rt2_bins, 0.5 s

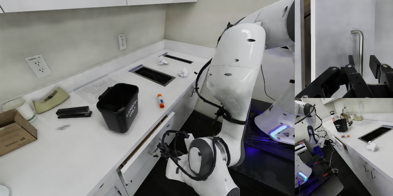R 469 328 -109, 69 -42 -59, -60 12 -79, 32. Camera 394 622 487, 35 -68 -65, -89 -46 0

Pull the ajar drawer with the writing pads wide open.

0 137 127 121 128 128 128 162
